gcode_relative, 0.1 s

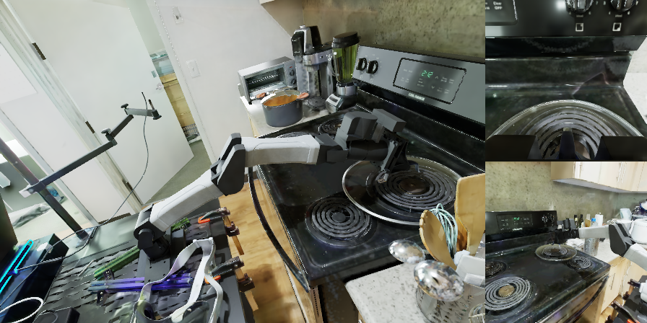R 730 -75 70, 92 -13 -36, -13 -99 1, 16. Camera 269 -522 544, 7 85 -53, 94 -24 -25

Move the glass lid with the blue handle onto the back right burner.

G91 G1 X0.1 Y-0.1 Z-2.9 A0.0 B0.0 C0.0 S0.0
